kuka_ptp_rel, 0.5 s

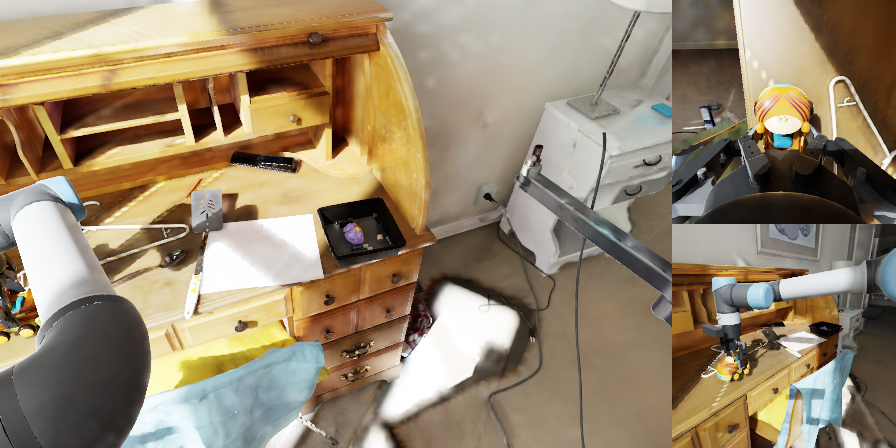R joints -167 -24 33 -99 -90 -72, 825 323 70, 0 0 -100, 100 -9 0, 70. Camera 126 -7 759, 64 -32 -70, -44 -90 1

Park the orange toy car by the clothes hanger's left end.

PTP_REL {A1 -0.09, A2 0.53, A3 0.53, A4 -0.98, A5 0.05, A6 -0.04}
GRIP(29.6)
